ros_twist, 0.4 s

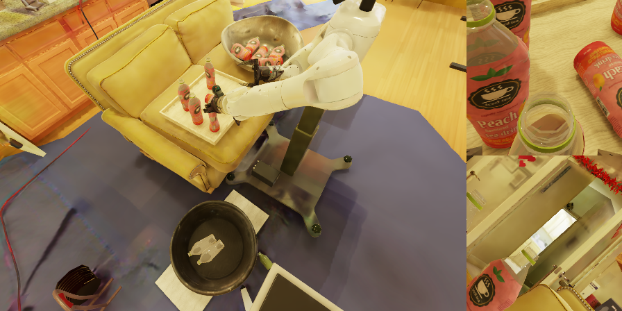R 409 102 399, 69 70 18, 38 -55 74, 84. L 402 370 413, 67 -36 -65, -47 -88 0, 54. Camera -50 938 1127, 28 -44 -85, -86 -50 -2

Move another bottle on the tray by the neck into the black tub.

right_twist: {linear: {x: -0.001, y: 0.001, z: 0.000}, angular: {x: 0.00, y: 0.00, z: 0.00}}
right_gripper: {position: 0.085}
left_twist: {linear: {x: 0.063, y: -0.034, z: -0.047}, angular: {x: 0.00, y: 0.00, z: 0.00}}
left_gripper: {position: 0.055}
